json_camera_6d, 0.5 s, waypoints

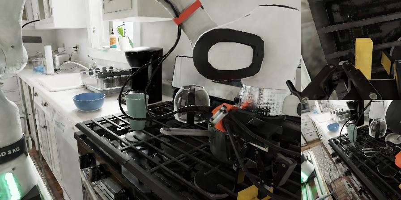R 210 180 455, -1 96 28, -49 -25 84, 51. Camera 379, 0 -96 -28
{"arm": {"position": [0.210, 0.180, 0.455], "rotation": [-0.874, 0.126, -0.469, -0.485, -0.246, 0.839], "gripper": 0.051}}

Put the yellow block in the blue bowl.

{"arm": {"position": [0.217, 0.201, 0.460], "rotation": [-0.870, 0.138, -0.473, -0.493, -0.242, 0.836], "gripper": 0.051}}
